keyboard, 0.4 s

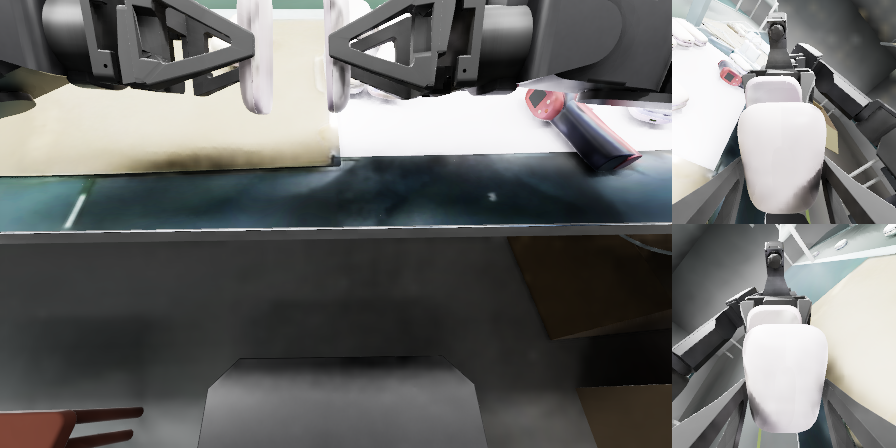R 9 142 245, -100 5 0, 3 66 75, 57. L -68 138 238, 100 4 -4, 0 -64 -77, 57. Base. Camera 279, 1 86 50, 100 -1 0

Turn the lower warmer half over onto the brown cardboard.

R> a15 f14 w16 k1 l15 x41 L> a56 f12 w15 i1 j16 x40
